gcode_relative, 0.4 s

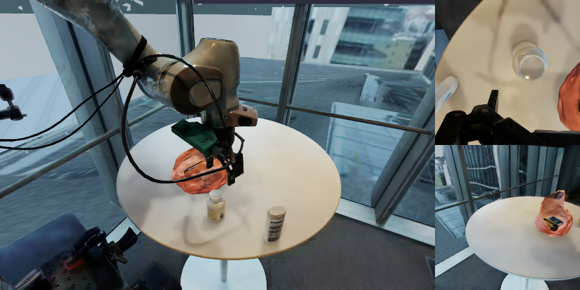R 507 -89 158, 0 0 -100, 16 99 0, 88. Camera 163 -391 548, 63 56 -53, 66 -75 -1

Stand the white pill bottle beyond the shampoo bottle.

G91 G1 X-12.9 Y2.8 Z-51.1 A0.0 B-0.1 C0.0 S81.6
